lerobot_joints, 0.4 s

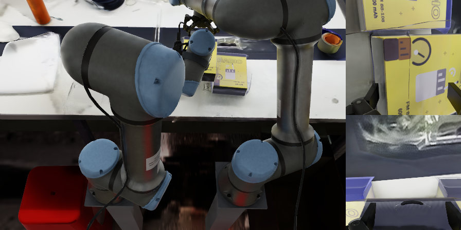R joints -69 -120 -85 -78 97 25, 599 -96 101, -26 3 -97, -9 -100 0, 87. L joints -115 -98 -131 -13 100 -108, 442 -83 121, 48 -4 -87, 87 -8 49, 88. Camera -330 9 997, 53 0 -85, 1 -100 0
{"right_j1.pos": -68.9, "right_j2.pos": -120.3, "right_j3.pos": -85.2, "right_j4.pos": -77.8, "right_j5.pos": 96.8, "right_j6.pos": 24.6, "right_grip.pos": 100, "left_j1.pos": -114.9, "left_j2.pos": -98.0, "left_j3.pos": -131.0, "left_j4.pos": -13.5, "left_j5.pos": 99.5, "left_j6.pos": -108.3, "left_grip.pos": 100}

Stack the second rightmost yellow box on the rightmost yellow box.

{"right_j1.pos": -70.8, "right_j2.pos": -119.0, "right_j3.pos": -86.3, "right_j4.pos": -78.5, "right_j5.pos": 96.4, "right_j6.pos": 22.7, "right_grip.pos": 100, "left_j1.pos": -118.2, "left_j2.pos": -98.8, "left_j3.pos": -128.2, "left_j4.pos": -15.2, "left_j5.pos": 101.2, "left_j6.pos": -111.3, "left_grip.pos": 100}
